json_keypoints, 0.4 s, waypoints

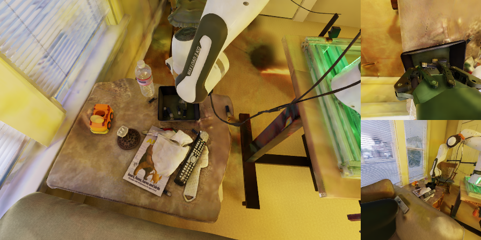R 517 -60 32, 0 0 -100, 8 100 0, 51. Camera 496 383 721, 4 -45 -89, -100 -9 0
{"arm": {"points": [517.2, -59.6, 151.9, 514.4, -95.0, 31.9, 519.9, -24.2, 31.9]}}

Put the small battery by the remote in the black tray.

{"arm": {"points": [521.8, 15.6, 210.3, 516.5, -27.2, 90.3, 527.9, 58.0, 90.3]}}
